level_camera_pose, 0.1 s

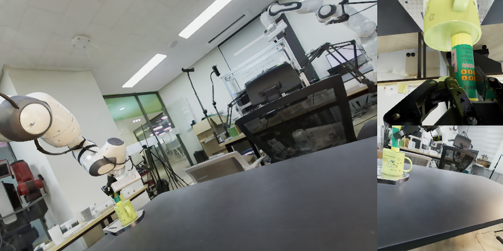R -480 107 995, -54 66 53, -72 -4 -69, 30. Camera 261, 2 -5 100, 90 44 0
R380527499446566553428496431030

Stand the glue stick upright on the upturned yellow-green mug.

R382527501448564556426500432000
